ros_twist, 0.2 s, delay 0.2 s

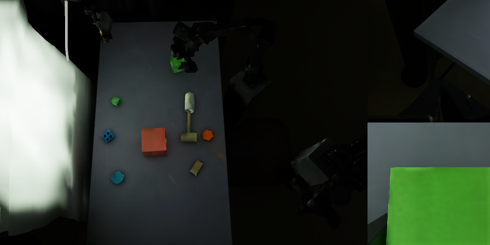R 231 -522 63, 46 -19 -87, -38 -93 0, 53. L 356 254 269, 76 1 -65, 1 -100 -1, 0. Camera 656 16 1297, -20 -23 -95, -76 65 0

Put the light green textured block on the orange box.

right_twist: {linear: {x: 0.209, y: 0.147, z: 0.083}, angular: {x: -0.02, y: -0.03, z: 0.27}}
right_gripper: {position: 0.043}
left_twist: {linear: {x: 0.000, y: 0.000, z: 0.000}, angular: {x: 0.00, y: 0.00, z: 0.00}}
left_gripper: {position: 0.000}
